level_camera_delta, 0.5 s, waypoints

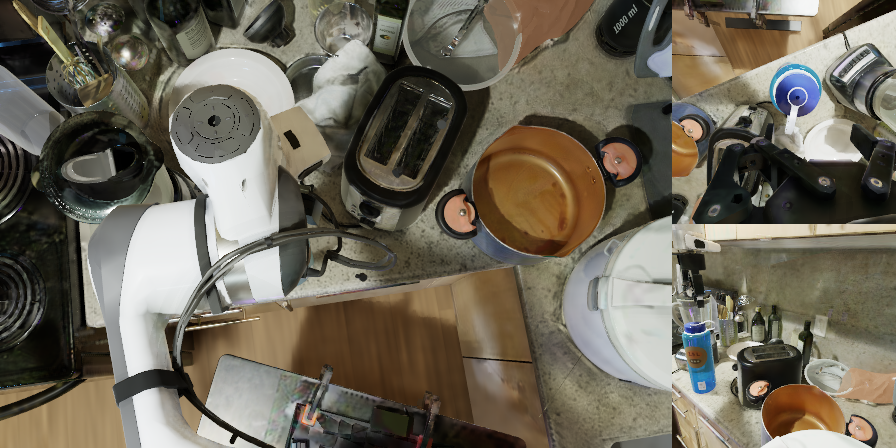R -91 801 174, 0 100 1, -97 0 23, 88. Camera 1147, 0 98 19, 100 0 0

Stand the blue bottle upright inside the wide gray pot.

R503541477499500500500
